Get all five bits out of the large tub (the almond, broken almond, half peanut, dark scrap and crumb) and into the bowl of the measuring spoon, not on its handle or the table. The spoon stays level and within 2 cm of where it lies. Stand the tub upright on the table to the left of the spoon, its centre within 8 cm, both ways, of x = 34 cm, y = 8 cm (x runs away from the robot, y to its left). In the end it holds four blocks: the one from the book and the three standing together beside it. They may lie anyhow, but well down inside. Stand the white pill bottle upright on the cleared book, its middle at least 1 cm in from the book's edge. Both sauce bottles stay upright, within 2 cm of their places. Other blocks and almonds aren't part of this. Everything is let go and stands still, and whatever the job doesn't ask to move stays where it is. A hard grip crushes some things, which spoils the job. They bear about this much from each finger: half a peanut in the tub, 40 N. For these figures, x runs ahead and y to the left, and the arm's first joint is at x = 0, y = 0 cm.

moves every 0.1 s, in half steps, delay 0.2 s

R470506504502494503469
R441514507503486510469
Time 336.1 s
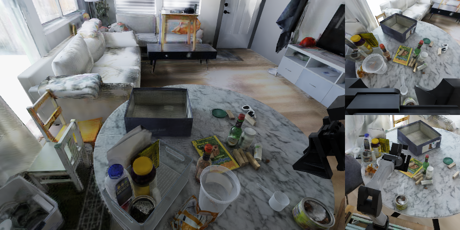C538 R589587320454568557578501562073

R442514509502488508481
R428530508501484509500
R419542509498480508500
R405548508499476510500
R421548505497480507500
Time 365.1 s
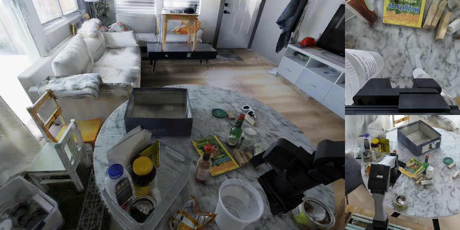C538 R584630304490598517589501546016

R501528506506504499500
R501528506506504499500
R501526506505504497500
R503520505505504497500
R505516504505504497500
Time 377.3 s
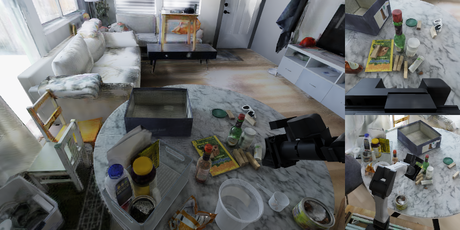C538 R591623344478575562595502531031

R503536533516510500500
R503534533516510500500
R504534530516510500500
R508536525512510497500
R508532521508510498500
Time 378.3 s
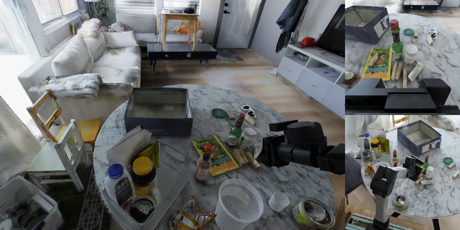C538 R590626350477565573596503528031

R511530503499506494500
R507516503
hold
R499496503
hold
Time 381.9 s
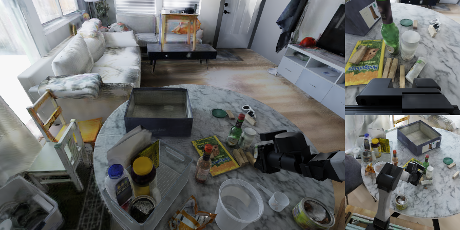C538 R592641353482567572597499526012

hold
R501468497504500502504
R503438493510500505500
R503394493504494502500
R502354492496486498500
R494334490489478493500
R488328484484472489500
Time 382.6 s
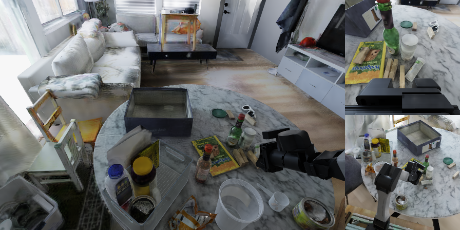C538 R593635352481568571596499527012

R482352446476470484500
R480382412469468479500
R476420391468470477500
R466442381469472479500
R463454384473474481500
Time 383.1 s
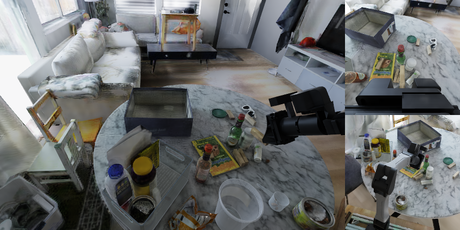C538 R587604354474572565592497540012

R482468415480484486500
R480474423483486487500
R474482422481486488500
R461478416481484488500
R464484433485488490500
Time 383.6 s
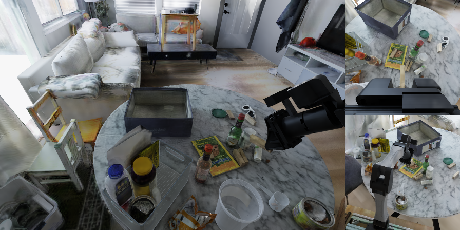C538 R580597339472581552585496552012

R465494430484490489500
R467498426483490487500
R458496418481488488500
R467494433486492492500
R467494433486492492500
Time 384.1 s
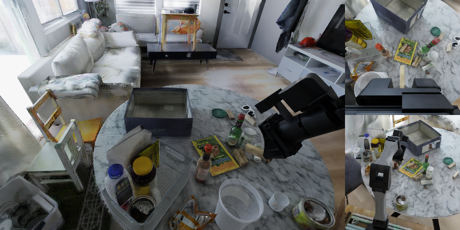C538 R573594328472586542579495562012

R467494429485492490500
R460492426484490489500
R465494434487492489500
R475500438488494491500
R484502446488496491500
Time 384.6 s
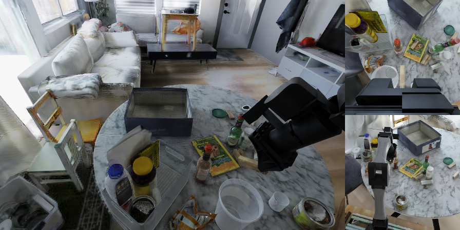C538 R562592315473591533571496570012

R485502451489496493500
R482498457490496495500
R483498459491496496500
R486498464492498495500
R489498469493498497500
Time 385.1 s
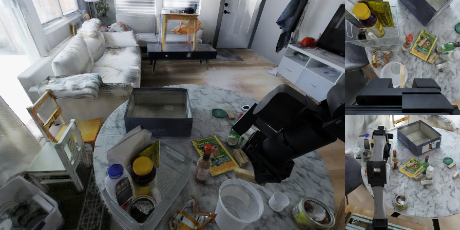C538 R558593307476593526567497574012

R489498469493498497500
R487498470493498497500
R487498470493498497500
R490498476
R495498480
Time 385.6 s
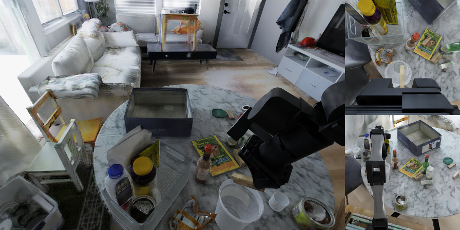C538 R556593304477594523565497576012

R497496483
R496496486
R495496487
R495496487
R496498489
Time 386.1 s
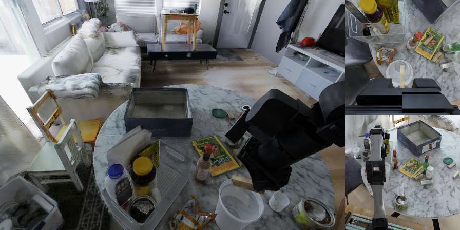C538 R556593303478595522565498576012

R498500492
R500500496
hold
hold
hold
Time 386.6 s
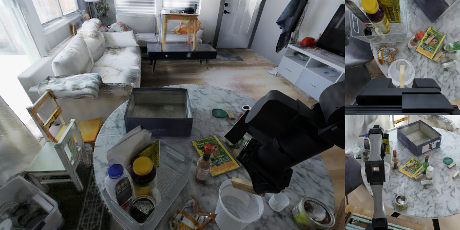C538 R555593301478595521565499576012

hold
R498516501498500497500
R497532502494500494500
R494556501491500489500
R494574501487500487500
R497586502485500483500
R498592504485500483500
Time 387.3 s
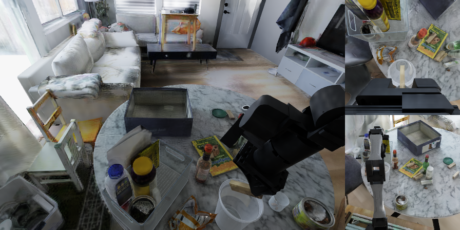C538 R555595301480596519565499576012

R496566505491500489500
R496560505493500492500
R495552508494500494500
R495554508494500494500
R497548507495500496500
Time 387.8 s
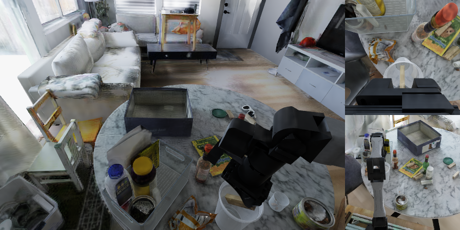C538 R554609300491599511565498576012

R498544508
R501536509
R497534511
R497532511
R496528512
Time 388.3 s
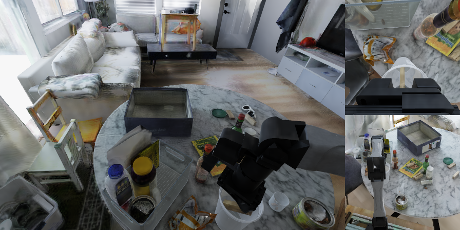C538 R554616299495600507564498576012

R497528511
R497526511
R497522511
R497514511
R497510511
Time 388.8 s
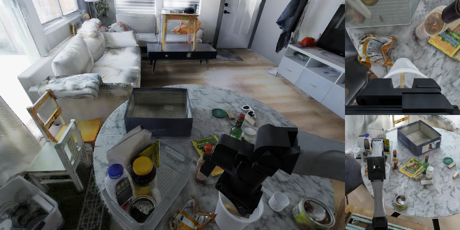C538 R554620299495600507564498576012

R501508509
R501508509
R502508508
R502504508
R501498509
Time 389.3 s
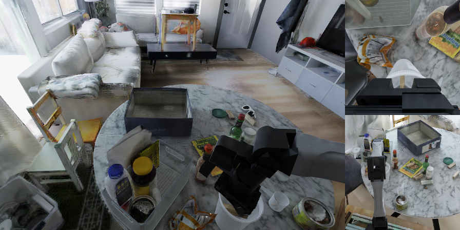C538 R554622299494600507564498576012

R501492509
R499490505
R501492502
R502490499
R502490499
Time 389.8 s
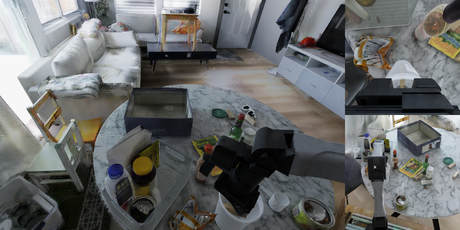C538 R554623301494600508565498576012

R502490499
R501490497
R500492500
R500494500
R501498497
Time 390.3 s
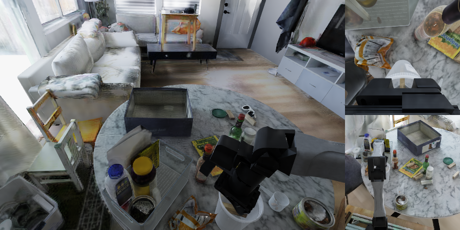C538 R554623301494599508565498576012

hold
hold
R501500497499500498514
R501500497499500498513
R502500499499500498511
hold
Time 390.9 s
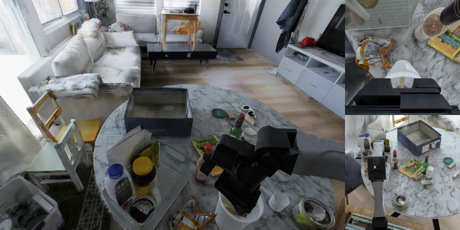C538 R554622301493599508565498576020

hold
hold
hold
R498470501
R498438501
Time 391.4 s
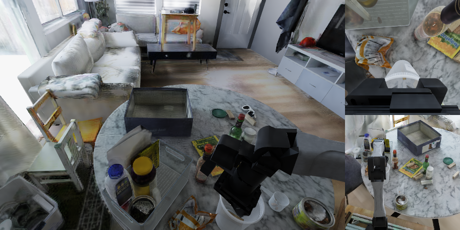C538 R554622300494599508565498576025

R501404513508508505500
R514394520512516504500
R538428540515524502505
R554454563518532503505
R561474578523534503505
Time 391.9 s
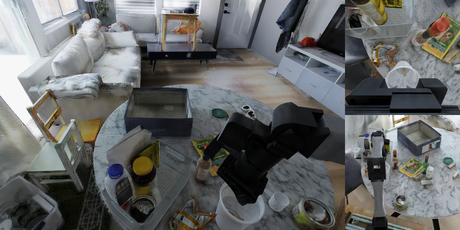C538 R552606302486598512566500575026

R557496592526536505500
R541514596531534509500
R531526598533532513500
R524532602535532516500
R522532606537532520500
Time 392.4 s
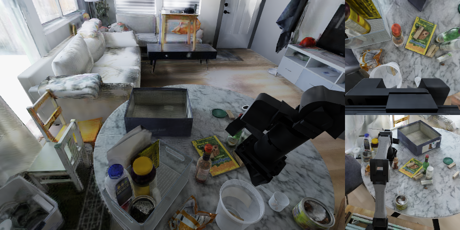C538 R563602313487596523578496563030

R520528607537532520500
R518528608540534520500
R519530610540534520500
R522532603540534520500
R522536603540534520500
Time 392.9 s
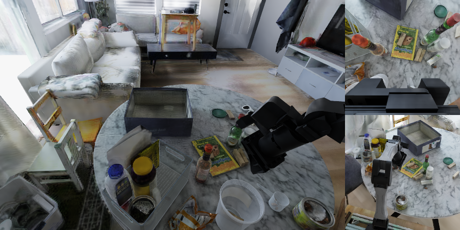C538 R571610327485591538587494549030

R523534601540534520500
R520530595537532520500
R511516577532526518500
R507514563531524516500
R504518549527524514500
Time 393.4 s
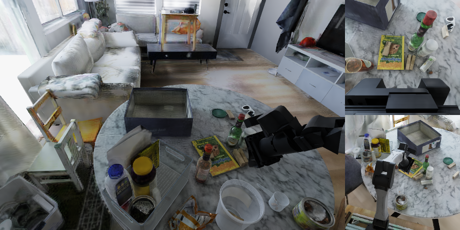C538 R576620339486584552593494535030

R505524539525522511500
R507522535522522510500
R509518534520520509500
R509516530519520508500
R510516529516518507500
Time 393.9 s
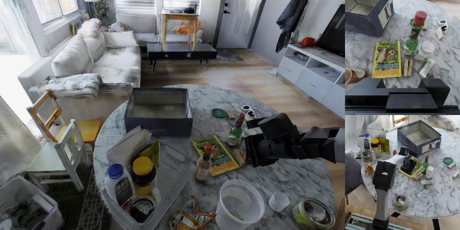C538 R577625345485577562596497527030

R513520525516518507500
R514522524513518506500
R517522520512516504500
R514516520511514503500
R515512517508514502500
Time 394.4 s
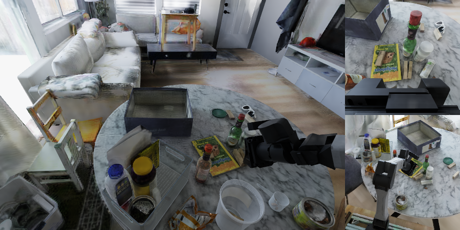C538 R577627347485573567597499523030

R514512515507512500500
R515512514504512500500
R517512513504512500500
R515514510503510498500
R512514504502508499500
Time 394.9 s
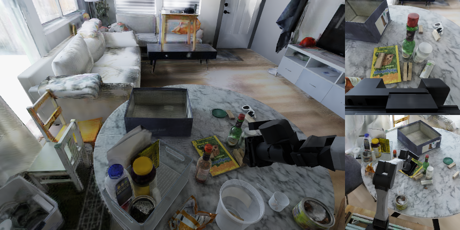C538 R577627349485570569598501520030

R505512501
R500508500
R500508500
R499508498
R499508498
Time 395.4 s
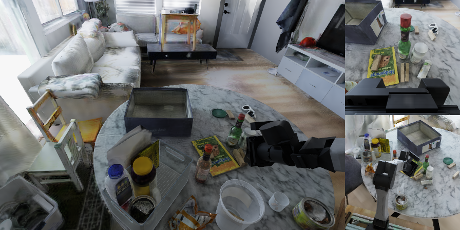C538 R579628350489569572599500515030

R501508497
R499508498
R499504498
hold
hold
hold
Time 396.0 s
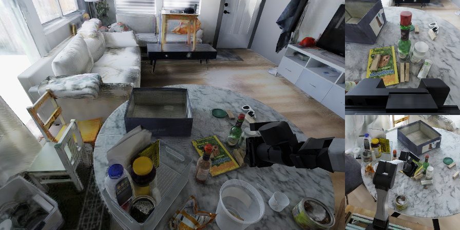C538 R579629350489569571599500515030

hold
R501514502497498499500
R504528502495498499500
R502546503492498498500
R499554503490498499500
R494542501491496501500
R489530502495496503500
R487518505497494507500
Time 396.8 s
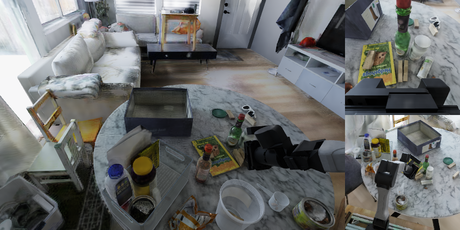C538 R581636350492573568599497514030

R485506514502494508500
R484502519507494508500
R484498524509496507500
R484498524509494507500
R486498520508494505500
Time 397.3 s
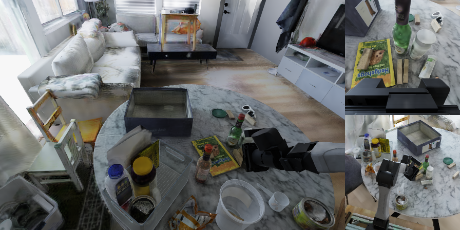C538 R580640352492573568599498514030

R487496522509494504500
R488496523509494504500
R490496522508494502500
R493496516507494500500
R493496511505496501500
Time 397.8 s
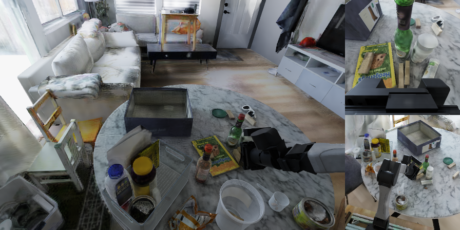C538 R579640355490570571599500514030

R493496509504496500500
R495496508
R497498507
R497496507
R497496507
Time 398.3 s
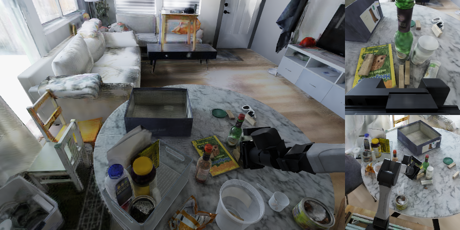C538 R578640356489569572599500515030

R496496505
R498496504
R497496502
R498496501
hold
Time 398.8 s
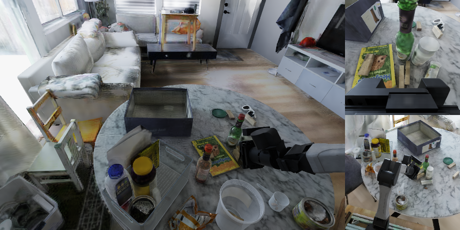C538 R578640356489568572599499516030

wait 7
R498498501501500502478
R498498501501500502478
R498498501501500502488
R498498501498500501495
R498498501498500501495
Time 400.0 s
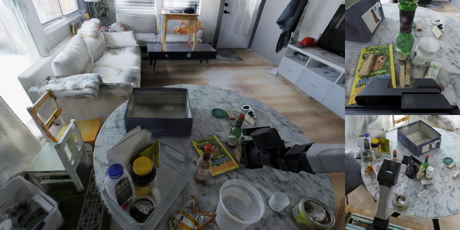C538 R578640357489568572599499516013

R498498501498500501495
R501468495503500505490
R504438491507500508490
R505392481499488503490
R506352471492478498490
R503332458485468490490
R499330447480462486490
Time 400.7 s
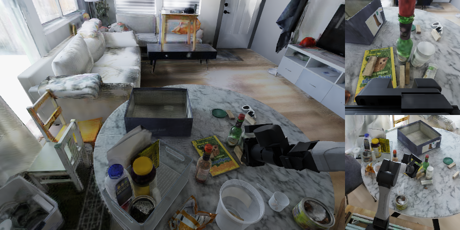C538 R578633356487568572598500518013

R496358412472458480490
R498392380463456473490
R498434364462460471490
R488460356463462473490
R488472360467466476490
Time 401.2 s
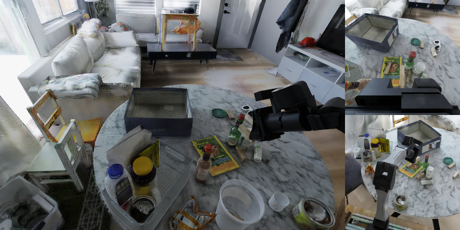C538 R574600353476571566593499536013

R498478392474474480490
R494480401479478485490
R488484402479478485490
R480486393479474485490
R478488408483478487490
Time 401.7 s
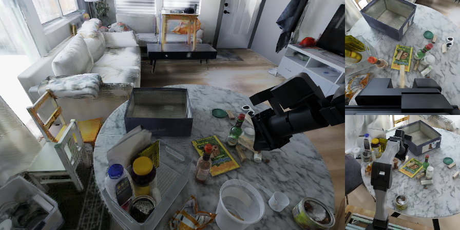C538 R569595335473582550586496551013

R479500410482478485490
R482508408478480483490
R478510406477478481490
R481512414478482483490
R487516419481484484490
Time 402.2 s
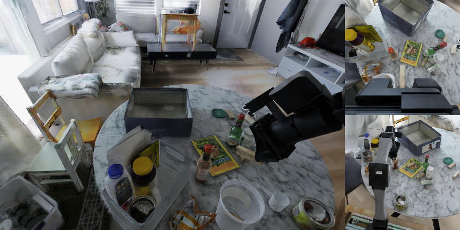C538 R563590322470586542578496562012

R495518429482488485490
R494516436485488486490
R493514441486490488490
R494512450487492489490
R497512455488494491490
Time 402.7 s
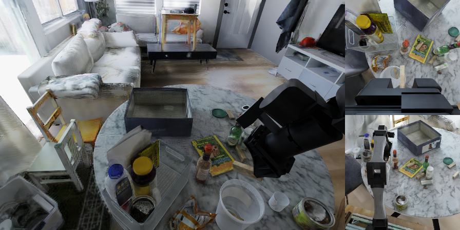C538 R557591310471590532570497571012

R500512461489494490490
R500512461489494490490
R498510462490494492490
R497510460490494492490
R500510465490496492490
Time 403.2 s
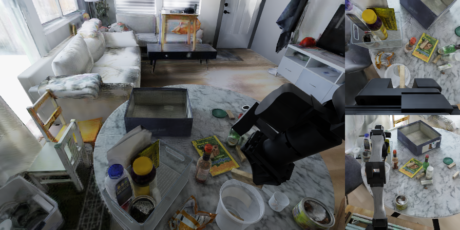C538 R556591306472592528567498574012

R501510471491498493490
R503510477491500493490
R507510480493500492490
R507510480493500492490
R505510481493500492490
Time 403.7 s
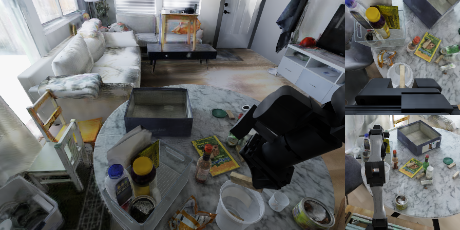C538 R555591303472592526565498576012

R503508482494500494490
R502506487
R503502493
hold
hold
